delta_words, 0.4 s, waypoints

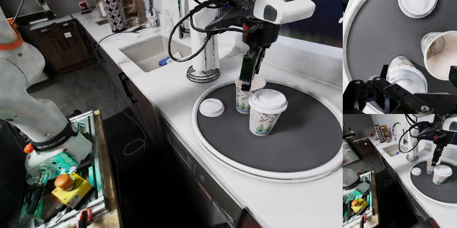R 177 278 402, -1 100 1, 54 0 84, 88. Camera 447, -10 67 74, 99 15 0

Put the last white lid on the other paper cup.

R left 83 down 33 away 72 tipnear 1 cw 1 open 1
